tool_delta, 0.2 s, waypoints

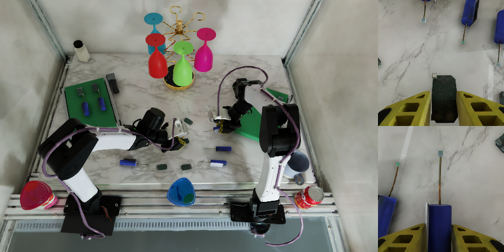R 158 890 496, -46 87 -17, -25 5 97, 22. L -2 884 433, 77 62 17, 23 -3 -97, 23. Camera 946, 3 87 49, 100 -3 0

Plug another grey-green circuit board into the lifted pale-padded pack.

R515490501504503500478 L518497497505504499477
